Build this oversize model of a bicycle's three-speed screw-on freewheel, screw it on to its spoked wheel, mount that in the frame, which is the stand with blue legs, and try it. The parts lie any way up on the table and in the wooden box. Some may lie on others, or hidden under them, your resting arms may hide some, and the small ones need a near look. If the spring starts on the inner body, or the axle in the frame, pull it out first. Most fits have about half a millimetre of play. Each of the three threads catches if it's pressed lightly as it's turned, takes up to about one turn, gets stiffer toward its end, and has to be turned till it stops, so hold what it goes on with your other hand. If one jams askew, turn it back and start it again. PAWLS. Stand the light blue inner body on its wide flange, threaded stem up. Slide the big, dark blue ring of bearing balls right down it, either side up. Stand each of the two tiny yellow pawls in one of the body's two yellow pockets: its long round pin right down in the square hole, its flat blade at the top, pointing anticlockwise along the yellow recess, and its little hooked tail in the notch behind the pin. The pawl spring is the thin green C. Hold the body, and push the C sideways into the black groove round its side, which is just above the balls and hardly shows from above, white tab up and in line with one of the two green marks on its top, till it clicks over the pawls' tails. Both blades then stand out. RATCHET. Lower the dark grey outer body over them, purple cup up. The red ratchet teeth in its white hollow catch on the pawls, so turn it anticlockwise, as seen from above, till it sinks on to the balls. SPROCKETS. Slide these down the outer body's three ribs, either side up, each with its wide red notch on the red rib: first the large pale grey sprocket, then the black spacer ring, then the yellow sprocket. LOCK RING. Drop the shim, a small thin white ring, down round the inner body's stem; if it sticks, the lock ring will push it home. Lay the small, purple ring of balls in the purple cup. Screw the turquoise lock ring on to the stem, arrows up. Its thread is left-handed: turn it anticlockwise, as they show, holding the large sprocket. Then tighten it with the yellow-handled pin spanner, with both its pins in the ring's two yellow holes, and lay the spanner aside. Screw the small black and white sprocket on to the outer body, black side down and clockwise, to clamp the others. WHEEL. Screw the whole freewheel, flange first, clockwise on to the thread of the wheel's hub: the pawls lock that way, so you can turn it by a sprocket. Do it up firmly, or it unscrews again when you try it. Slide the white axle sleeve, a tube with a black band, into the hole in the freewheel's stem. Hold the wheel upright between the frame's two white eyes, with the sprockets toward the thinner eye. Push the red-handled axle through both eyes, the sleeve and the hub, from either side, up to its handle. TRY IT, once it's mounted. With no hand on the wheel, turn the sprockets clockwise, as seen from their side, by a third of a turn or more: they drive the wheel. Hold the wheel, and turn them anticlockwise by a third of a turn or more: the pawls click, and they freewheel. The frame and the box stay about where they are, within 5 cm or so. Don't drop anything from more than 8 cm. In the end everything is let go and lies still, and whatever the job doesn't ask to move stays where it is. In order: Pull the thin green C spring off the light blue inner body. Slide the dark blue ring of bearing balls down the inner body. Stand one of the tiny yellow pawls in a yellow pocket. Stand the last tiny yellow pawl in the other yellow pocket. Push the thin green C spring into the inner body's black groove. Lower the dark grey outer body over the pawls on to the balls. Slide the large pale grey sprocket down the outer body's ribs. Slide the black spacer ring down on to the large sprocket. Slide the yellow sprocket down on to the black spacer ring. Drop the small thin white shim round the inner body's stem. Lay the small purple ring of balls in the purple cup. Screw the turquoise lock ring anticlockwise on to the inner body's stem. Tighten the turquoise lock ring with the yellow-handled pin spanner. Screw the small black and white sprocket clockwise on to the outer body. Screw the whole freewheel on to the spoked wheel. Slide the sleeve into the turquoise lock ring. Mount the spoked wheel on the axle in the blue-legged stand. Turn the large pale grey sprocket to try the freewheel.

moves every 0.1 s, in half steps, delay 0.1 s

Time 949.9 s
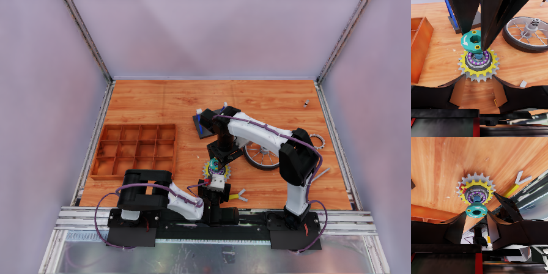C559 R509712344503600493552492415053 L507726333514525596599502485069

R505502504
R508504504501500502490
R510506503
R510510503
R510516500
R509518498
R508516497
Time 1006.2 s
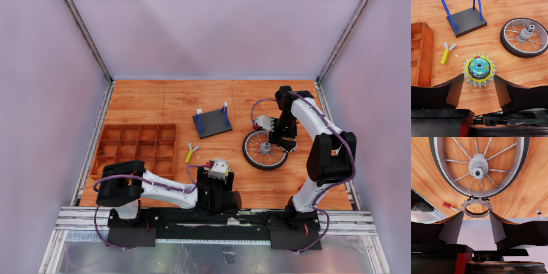C559 R579710366500600496518504598068 L509715334515538591599501484079

R408484462500520500490 L476534498528484501500
R410484461500520500490 L478516504522488503500
R408486462501520502490 L481500505520492503500
R408486465503522500490 L482484503517496502500
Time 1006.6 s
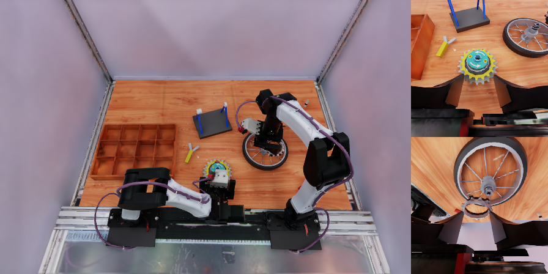C559 R565709361501600496522504597068 L510722333509531595600500491079

R407486468504522502490 L482480503515498503500
R406486469504522502490 L482482503513500507500
R404488473504520502490 L482484503515500509500
R402490474504520502490 L482486503512500509500
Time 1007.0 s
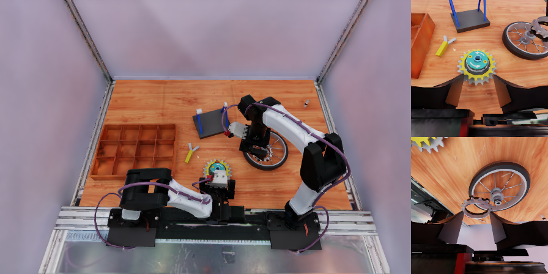C559 R552708355501600496527503596068 L510722333508529595600497492079

R402496474501520502490 L484490502509500508500
R402498474501520502490 L487494503505500506500
R402498474501520502490 L491498502
R401500473501520502490 L496500501
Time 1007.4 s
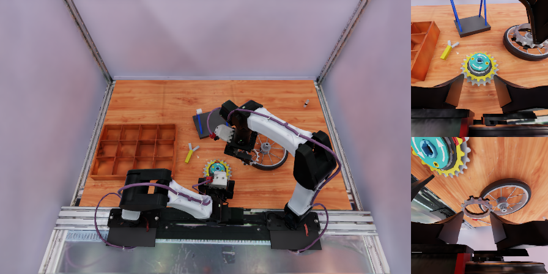C559 R538708351501600497532502595068 L508720333507525597600501492079

R400500471501520502490 L497502500
R402500472500518503490
R411502473500518503490
R423500476500516503490
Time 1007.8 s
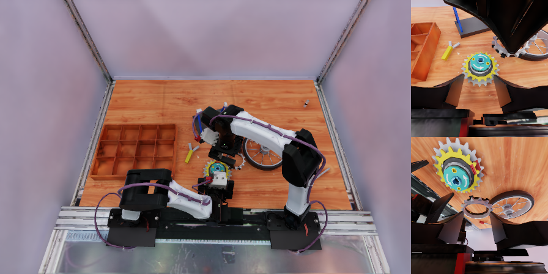C559 R524710347502600497537502593068 L508720333507525597600502492079

R436500479501514502490
R445498481501512502490
R456504486501510502490
R463508488500508503490
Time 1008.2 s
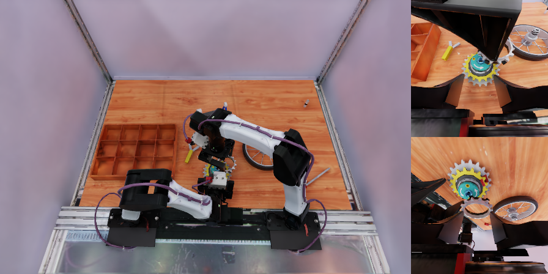C559 R516711344502600498541501591068 L507720333507525597600502492079

R468510492500506503490
R468510494501506504490
R466510496502504506490
R465512497502504506490
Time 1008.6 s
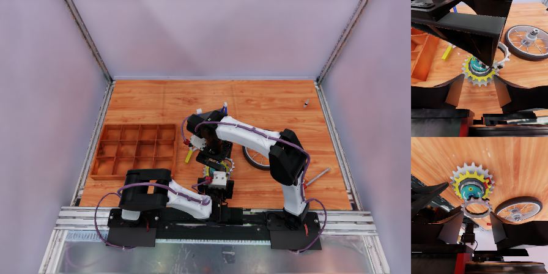C559 R515712343504600496543502590068 L508720333507525597600501492079

R463512498502502506490
R468510497502502506490
R472506499502502506490
R473500501503502508490
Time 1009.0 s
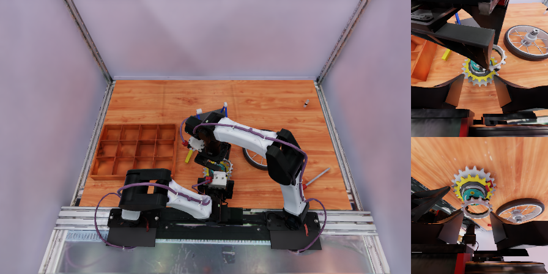C559 R513714342504600496544502590068 L508720333507525597600502492079

R476500501503502508490
R477500500502502506490
R477498500502502506490
R479498499
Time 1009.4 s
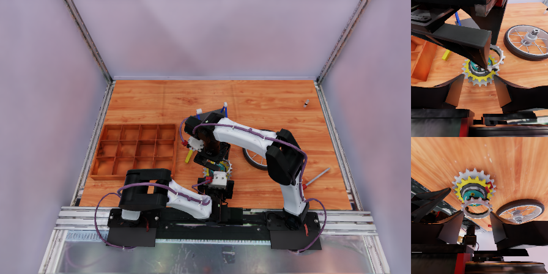C559 R512714342503600497544501590068 L508720333507525597600502492079

R483498501
R488498501
R496500501
hold
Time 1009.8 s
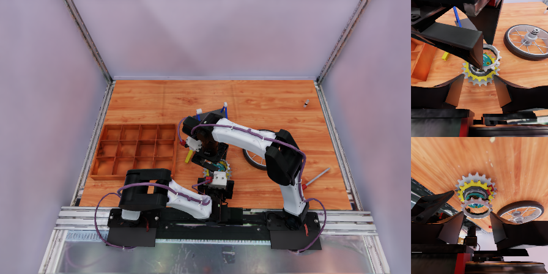C559 R510714342501600498545501589068 L508720333507525597600502492079

hold
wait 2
L502502499500502500500
L504504495502504499500
L507506492502506499500
